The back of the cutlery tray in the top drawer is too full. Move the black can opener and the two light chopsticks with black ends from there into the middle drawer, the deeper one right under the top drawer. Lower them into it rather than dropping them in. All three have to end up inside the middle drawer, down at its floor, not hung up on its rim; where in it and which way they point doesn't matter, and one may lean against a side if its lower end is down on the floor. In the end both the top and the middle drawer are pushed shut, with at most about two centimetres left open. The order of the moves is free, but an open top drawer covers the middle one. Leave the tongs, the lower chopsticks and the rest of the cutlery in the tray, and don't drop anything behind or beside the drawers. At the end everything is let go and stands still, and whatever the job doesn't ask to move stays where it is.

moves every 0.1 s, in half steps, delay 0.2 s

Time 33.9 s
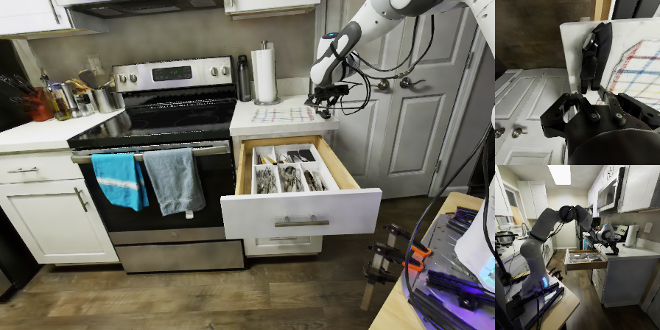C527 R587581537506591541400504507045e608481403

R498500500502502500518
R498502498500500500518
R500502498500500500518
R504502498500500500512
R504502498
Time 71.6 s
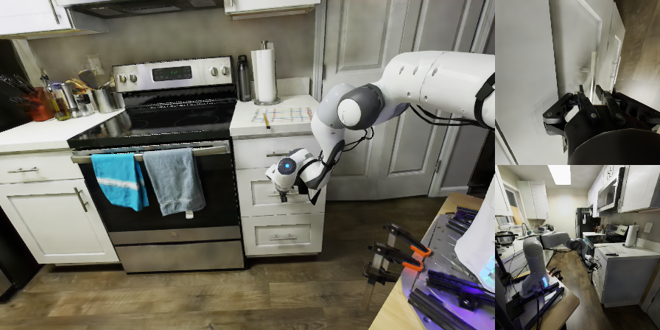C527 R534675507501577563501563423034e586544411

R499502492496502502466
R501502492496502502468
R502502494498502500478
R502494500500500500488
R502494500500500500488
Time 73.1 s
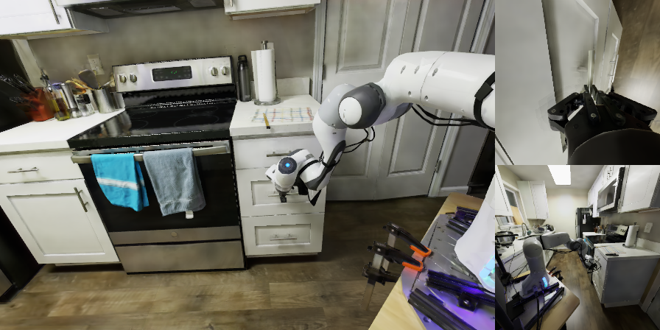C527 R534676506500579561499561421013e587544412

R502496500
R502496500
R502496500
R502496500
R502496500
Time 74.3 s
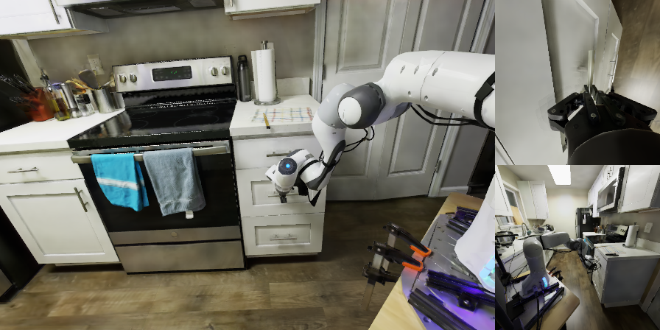C527 R534676505500578562499562422013e586543411

R501496408
R501496402
R501496400
R500496394
R500496416
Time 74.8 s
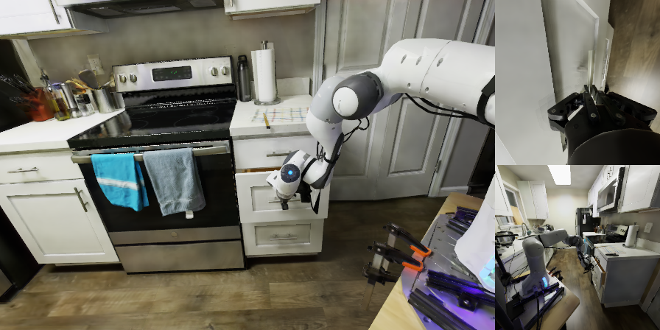C527 R534676493499578562499562422013e580535408

R499496412
R499496408
R501496402
R500496420
R500496414
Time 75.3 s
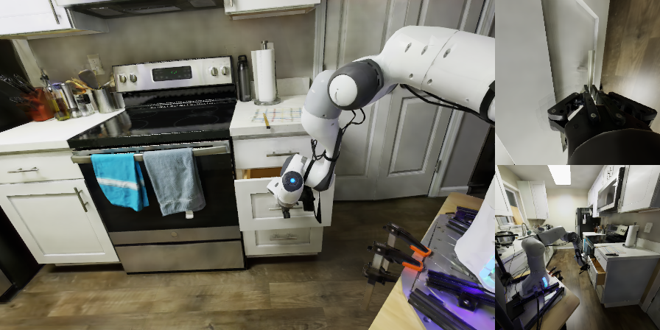C527 R533676476500579562499562421013e575527404

R499494408
R501494400
R500494420
R500494414
R499494408
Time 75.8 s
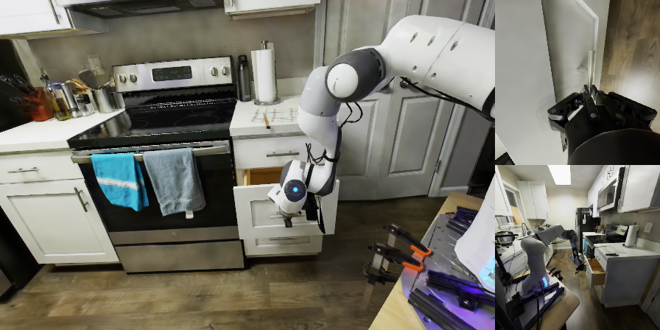C527 R533676463500579562499562421013e571522399

R499494400
R500494420
R500494414
R499494408
R499494400
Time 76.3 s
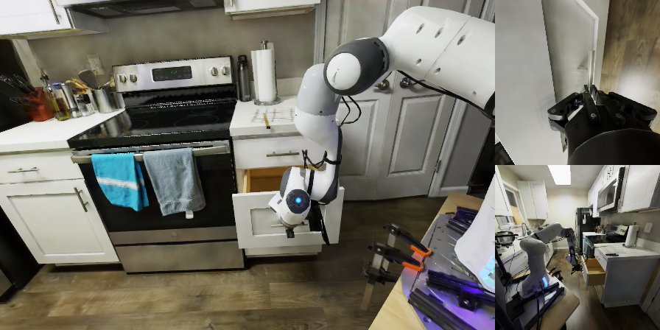C527 R533676447500579561499561421013e567517394

R500494420
R500494414
R499494408
R499494400
R500494418
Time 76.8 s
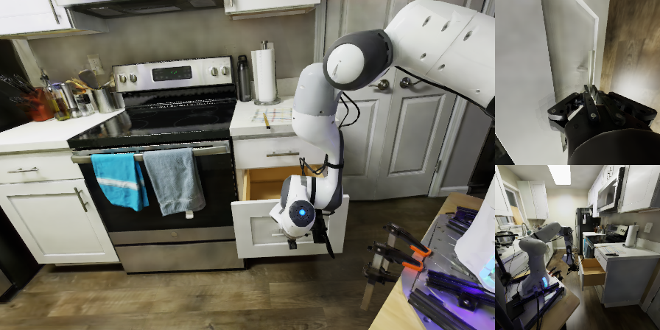C527 R533676435500579561499561421013e564515390

R499494410
R499494402
R498494394
R499494412
R499494412
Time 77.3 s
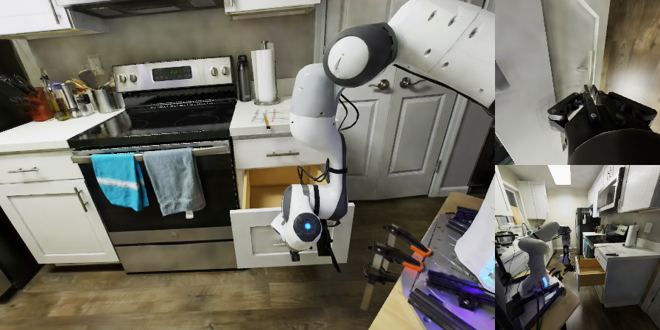C527 R533676420499579562499562421013e561513385

R498494416
R498494422
R499494432
R499494438
R498494446
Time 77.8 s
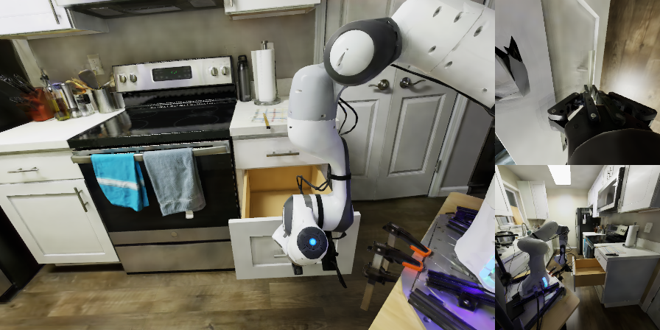C527 R533676407499579562499562421013e559512381

R498494452
R499494456
R499494458
R499494458
R499494456
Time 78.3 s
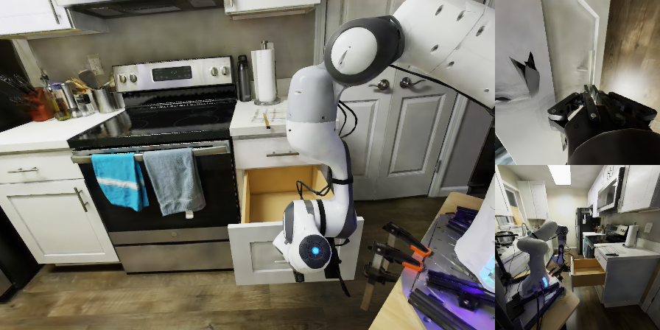C527 R533676401498579562499562421013e558512378

R499494458
R499494462
R500494468
R500494472500504496528
R498494476500504496528
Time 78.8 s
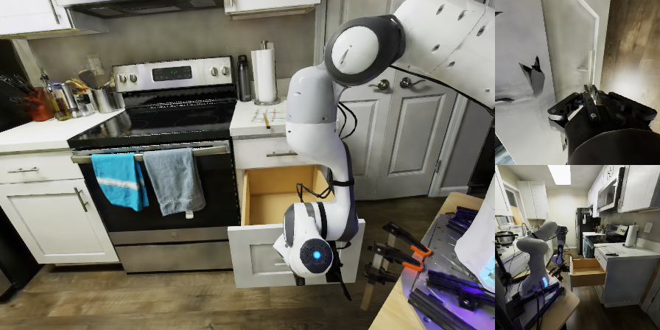C527 R533676399498579562499562421013e557512377

R498494478500504496527
R489502487500498498518
R486510499498496498509
R488516507
R490518507
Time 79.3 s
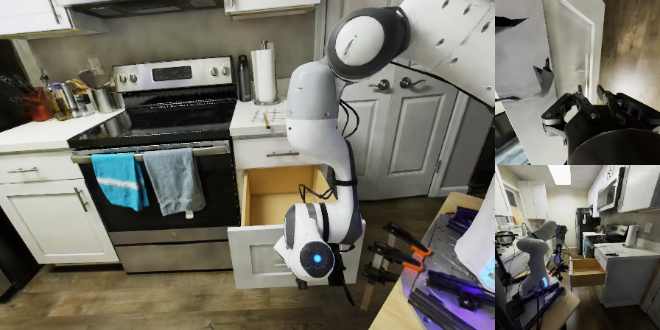C527 R534673394501578562498562422040e557509376

R492518507
R494518504
R498518502
R500516500
R500512498
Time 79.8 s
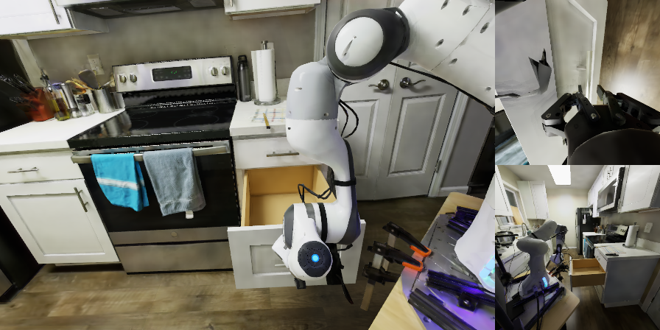C527 R533673395501578562499562422040e557510376

R498506498
hold
R496498500
R498496500
R498496500
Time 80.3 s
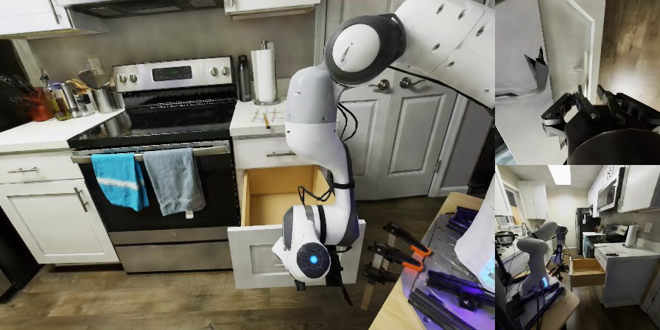C527 R533675395501579561499561421040e557512377

R500496500
R500496500
R500496500
R502496500
R502496500
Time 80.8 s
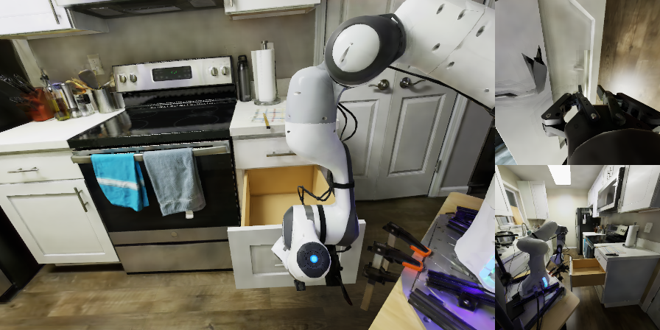C527 R533675395501579561500561421040e557510377

R502496500
R502496500
R502496500
R501468480
R501440460
R503396454498510504500
R507360455499520508500
R512332473497530512500
R519316489493538515500
R524360498495530510500
R527360512493532513500
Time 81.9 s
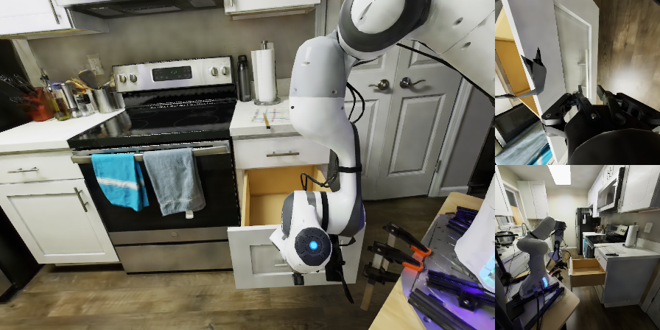C527 R531662389501580560493560420040e560499374

R529360518493534513500
R523350534489542515500
R514340553489544517500
R506342576489544519500
R503352592489542519500
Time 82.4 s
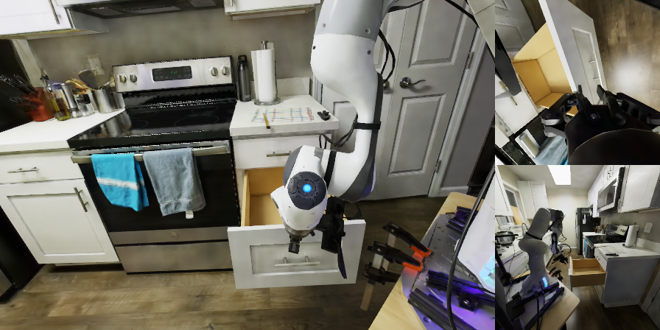C527 R532635393506584554467553422040e577475371

R500370602489542519500
R496386609487542517500
R490398613487542517500
R483406618487542517500
R475408622487542519500
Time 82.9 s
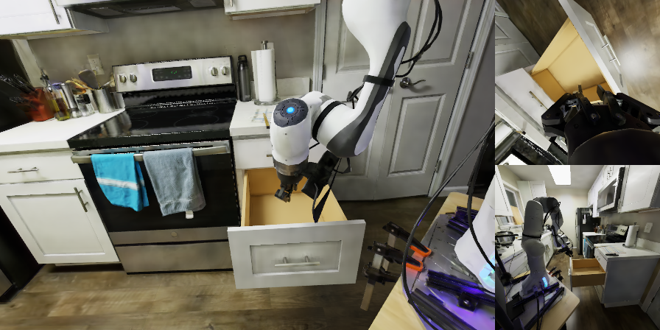C527 R531609412508588546440541432040e595461367

R471412624485540519500
R469414625485540519500
R469414627485540519500
R469416627485542517500
R469416625483542515500
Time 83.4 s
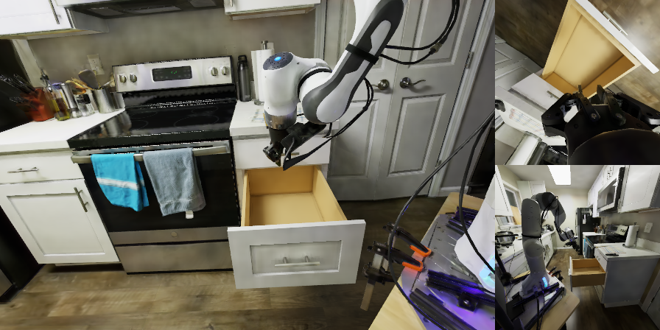C527 R528591436507592538418527449040e602458367

R467420623481542515500
R463428625481540515500
R464450613481534513500
R466468603481528511500
R467482591481524509500
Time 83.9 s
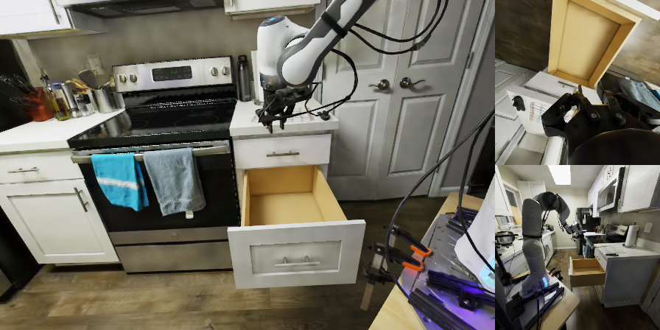C527 R525573459504594533406514470040e604459370

R471496566482518507500
R473502568484514505505
R477508570484514505505
R479510574484514505505
R479512570484512505500
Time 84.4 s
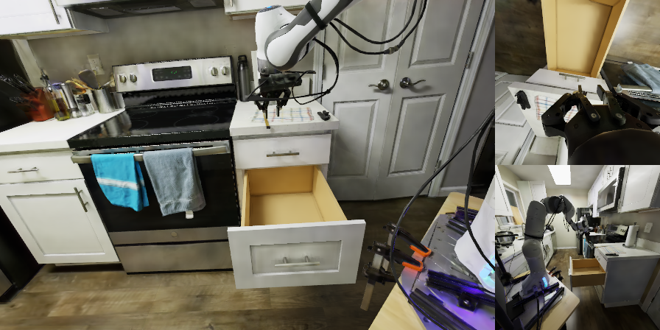C527 R523566476502596529401506485040e602464379

R480516560486508505500
R480518548486506503500
R481520536486504503500
R482518527486504503500
R482518521486502503500
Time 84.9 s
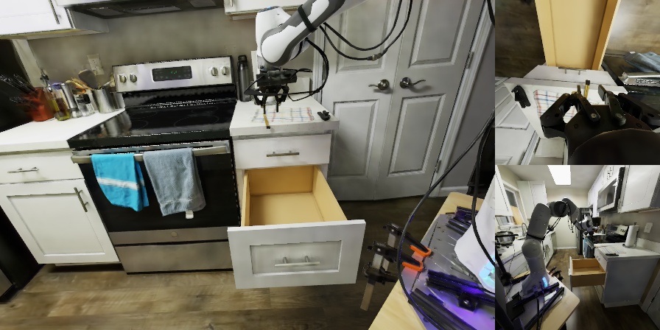C527 R522565490500596527400502493046e600470387

R483516517488502501500
R485516513488502501500
R485516511488502501500
R487516511488500501500
R486518505488500501500
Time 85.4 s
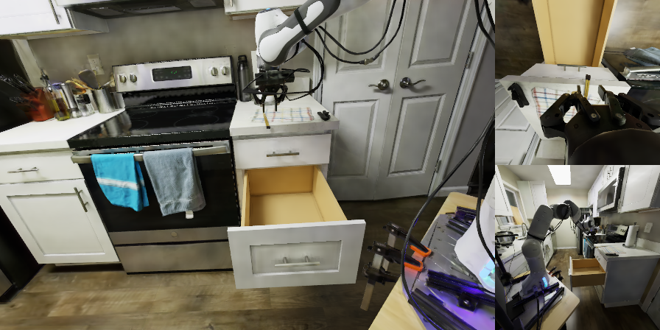C527 R522565496500597526400501496046e598473391

R486518499488500501500
R488518495488500501500
R487516491488498501500
R489514489488498501500
R489514489488498501500
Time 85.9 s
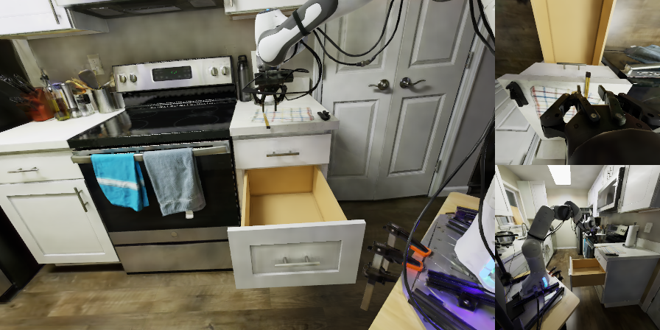C527 R522565498500597526400501497046e598475392

R489512493490498501500
R490510495494498500500
R490506497
R492502497
R496498496
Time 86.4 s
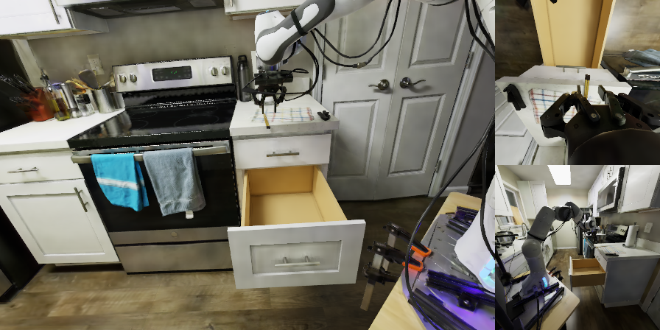C527 R521567497499598521400500496046e597477394

hold
R502498498
R504498500
R504500498
R504500498
R504500498
R504500498
R504500498
R504500498
R504524504
R503550510
R503572516
R500584524502498500500
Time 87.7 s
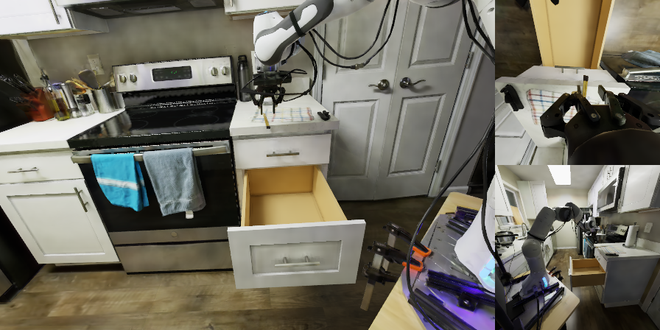C527 R520568497499598520400500495046e596478394

R498578526
R498568528
R496550526506498502500
R496538526508498499500
R496522524508498499500
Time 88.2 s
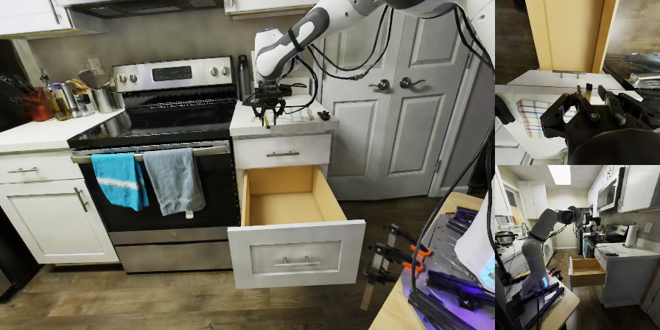C527 R520581497499598518400500496046e595482398

R496512522508498499500
R496506522508498499500
R496502520508498499500
R496502520508498499500
R496502520508498499500
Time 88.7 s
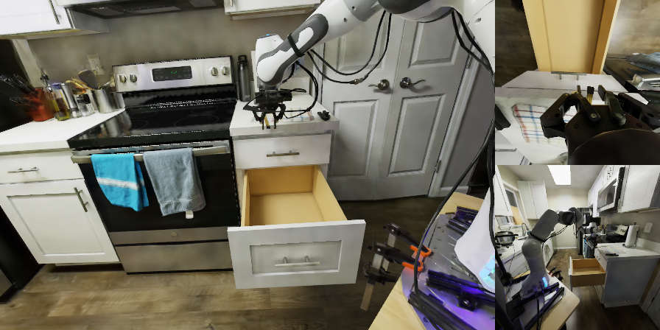C527 R520584498499598517400500496046e595484399

R497504518506498500460
R497506512504498498460
R497504508502500498460
R496502504502500500467
R496500500500500500477
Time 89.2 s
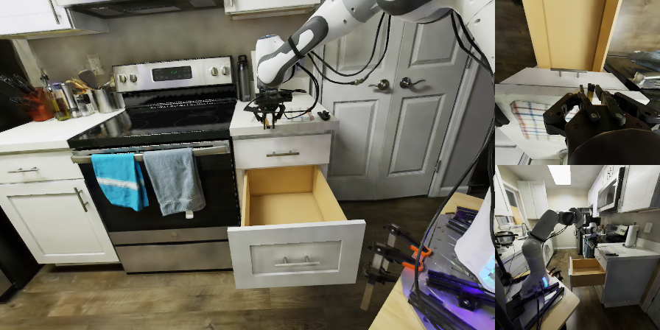C527 R520585500499598520400500494028e594484399

R500498500500500500486
R502498500500500500487
R502498498500502500487
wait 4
R502480496
R502460494
R501440492
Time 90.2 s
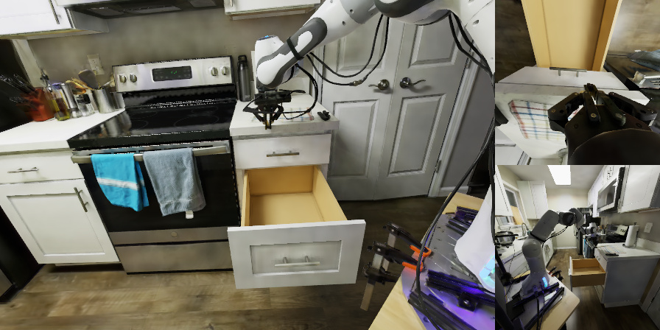C527 R520585501499598521400500494013e594485399

R503426486
R507440481
R506460479
R504482480494500498490
R505496482494500498490
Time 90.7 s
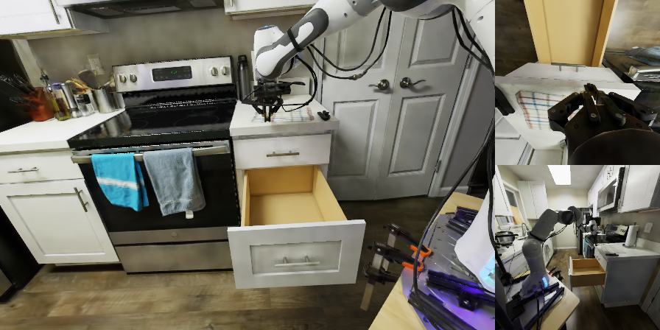C527 R519576502499597523400500495013e594482398

R505500482494500500490
R503498484494498500490
R501496486
R501496488
R502496494
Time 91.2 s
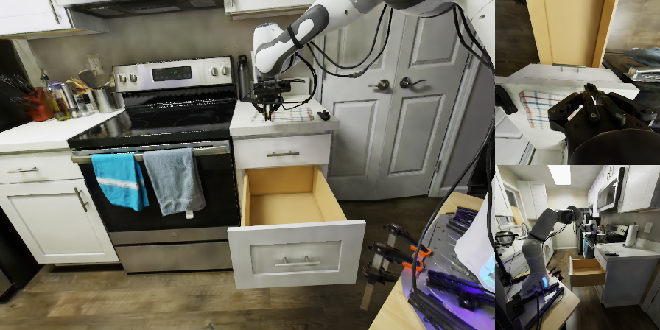C527 R520575501500598522400501495013e595482397

R504498496
R504500498
R504502500
hold
hold
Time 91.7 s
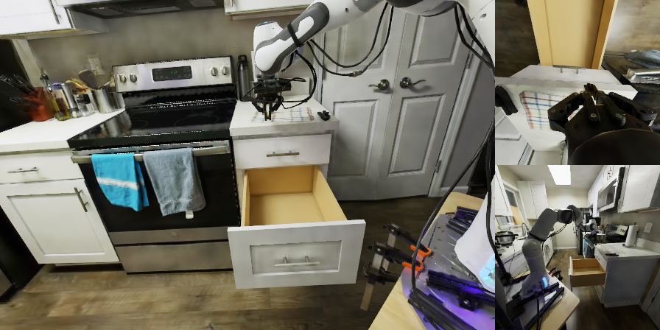C527 R520574499499598521400501494013e595481397

hold
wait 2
R498498472
R496498442
R498498442
R498496426
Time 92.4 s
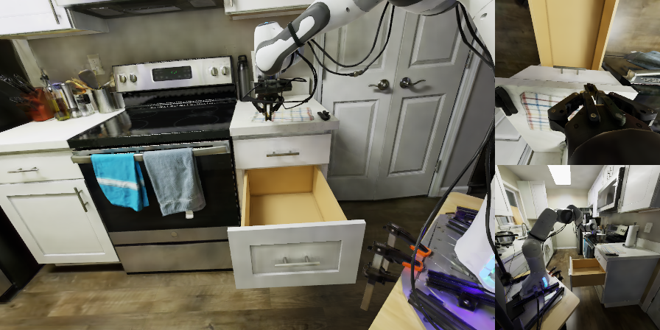C527 R520575498499598520400501493013e595480396

R500494418500504502490
R499496406
R500496424
R500494422
R500494418
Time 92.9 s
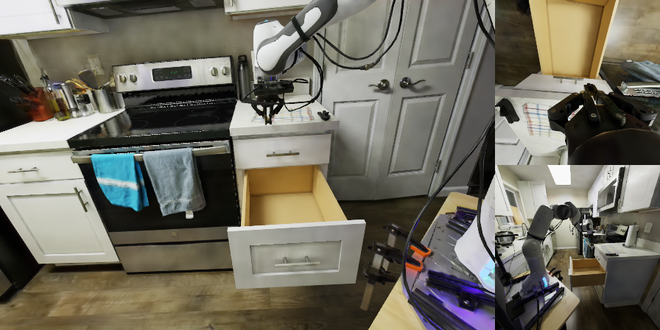C527 R519575486499598518400501492013e597474390

R499496408
R498496426
R498494424502504502490
R498494420
R495494412
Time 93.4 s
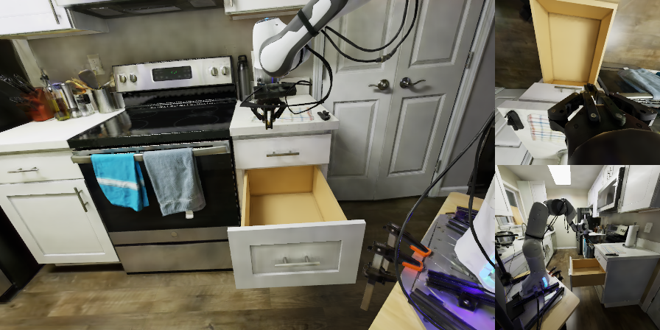C527 R519575469500598518400501492013e600466381

R495494430
R495502428
R494508424502504504490
R494518416
R491514436
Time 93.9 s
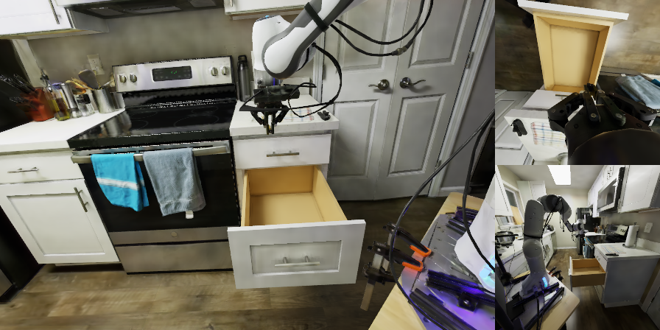C527 R519575455500599517400502491013e602461373

R492534450
R491552467502504504490
R492574473
R489562485
R486572499
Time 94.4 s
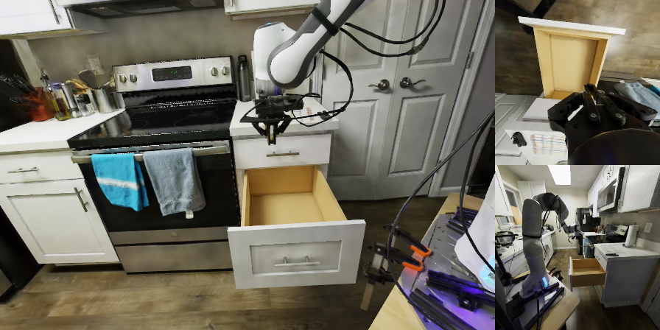C527 R520581442500599516400501491013e602459369

R483580511
R481594519
R481580519
R479586520
R480590522
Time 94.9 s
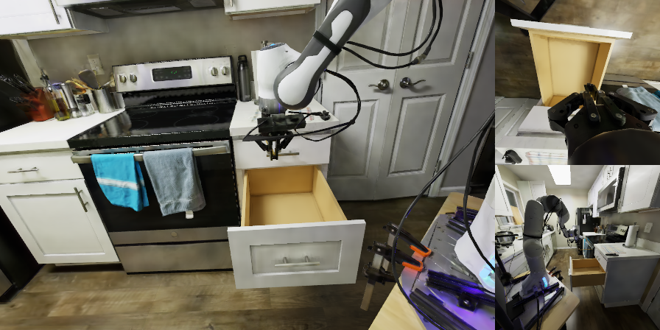C527 R520592439500599515400501492013e600461373

R478598522
R478580522
R476586522
R474588526
R472598528
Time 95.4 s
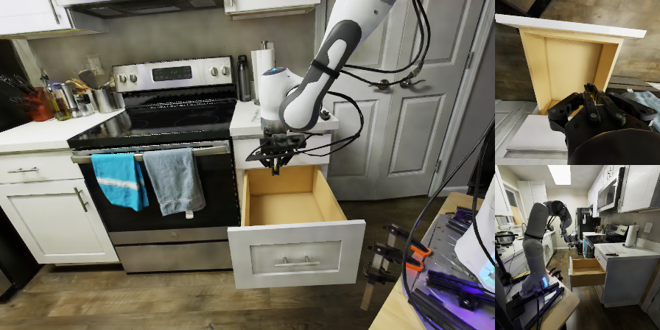C527 R521609439500599515400501492013e594468380

R472582528
R472588534504502502490
R473592540
R473602546
R473586542506500502490
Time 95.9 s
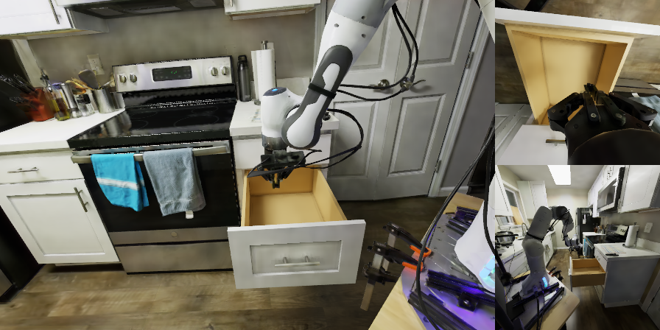C527 R521621439500599514400501492013e589474385

R474590548506500502490
R472592554506500502490
R473598562508500501490
R474584556508498501490
R475586562508498501490
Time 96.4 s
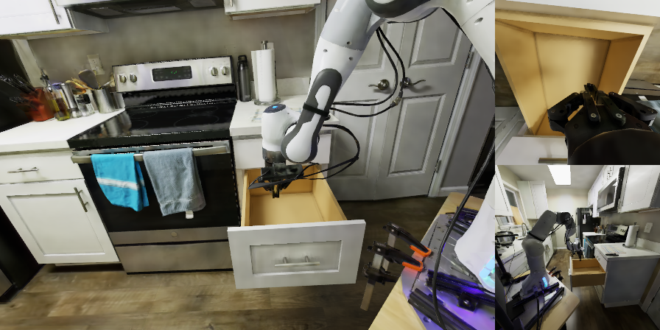C527 R521636444499599513400500493013e583485392

R475588568506498500490
R476592576506496500490
R477578568506496500490
R481584570506496500490
R483588573506496500490
